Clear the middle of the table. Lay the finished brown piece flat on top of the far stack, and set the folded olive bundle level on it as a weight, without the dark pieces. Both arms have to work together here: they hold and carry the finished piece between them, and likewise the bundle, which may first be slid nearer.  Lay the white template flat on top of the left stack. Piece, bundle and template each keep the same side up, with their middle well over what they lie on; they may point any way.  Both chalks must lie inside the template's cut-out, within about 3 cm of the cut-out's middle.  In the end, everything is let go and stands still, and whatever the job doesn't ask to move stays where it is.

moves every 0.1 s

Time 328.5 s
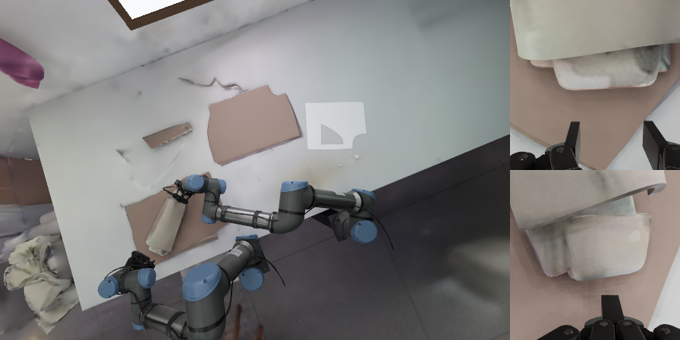C585 R391803248451587489423463552000 L352791151500600500589500454048

R499503499 L501504501
R499503499 L501504501
R499503499 L500504501
R499502500 L501504501
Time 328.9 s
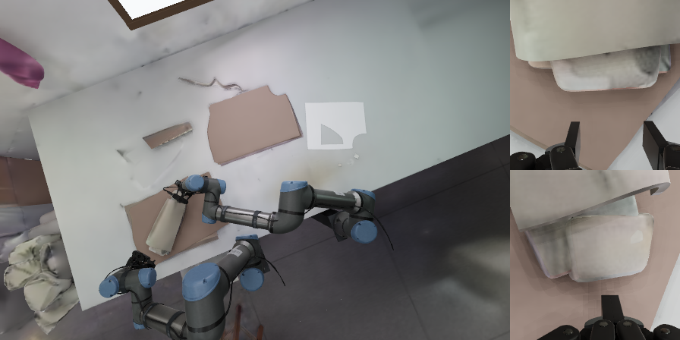C585 R391804247451587489423463552000 L352792151500600500589500454048

R500503500 L501504501
R500502500 L501504501
R500502499 L500504501
R499501499 L500504501
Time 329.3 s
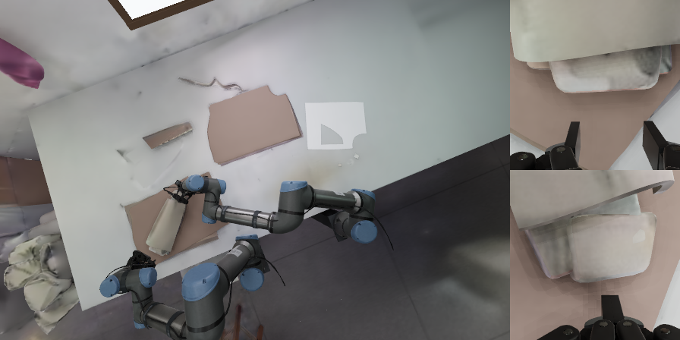C585 R391805247451587489423463552000 L352793151500600500589500454048

R499502499 L500504501
R500503500 L501504501
R500503500 L501504502
R500503499 L501504502
